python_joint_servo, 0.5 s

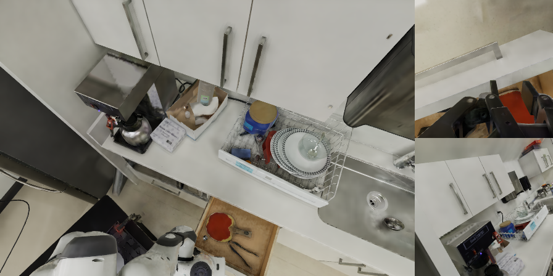R joints -53 20 7 -150 15 173 -55, 291 -300 5, 6 4 -100, 14 99 5, 34. Camera 338 -293 1185, 34 29 -89, 64 -77 -1
arm.servo_j([-0.925, 0.354, 0.122, -2.626, 0.258, 3.017, -0.953])
arm.gripper.move(0.034)

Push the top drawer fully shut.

arm.servo_j([-1.443, 0.416, 0.405, -2.618, 0.307, 3.068, -1.387])
arm.gripper.move(0.000)
